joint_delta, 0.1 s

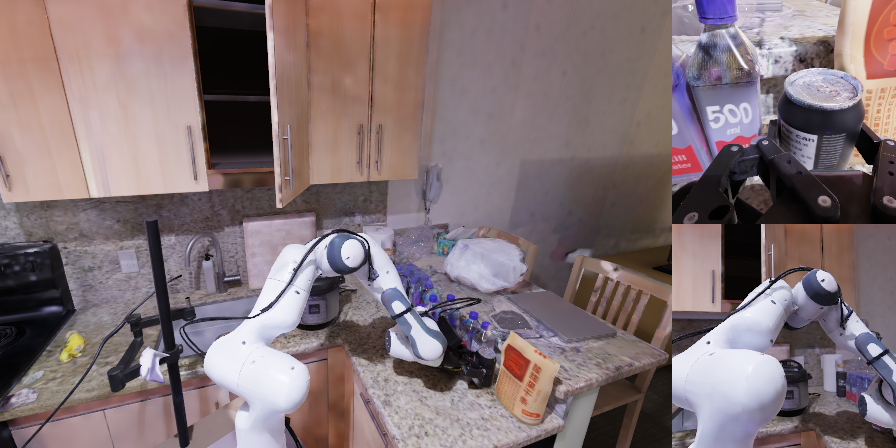R joints 20 43 -33 -111 -138 145 -1, 699 -240 76, 72 -64 -28, -66 -75 1, 69. Camera -264 -537 836, 66 69 -29, 73 -69 0

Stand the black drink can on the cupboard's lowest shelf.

R500500500500502500499460
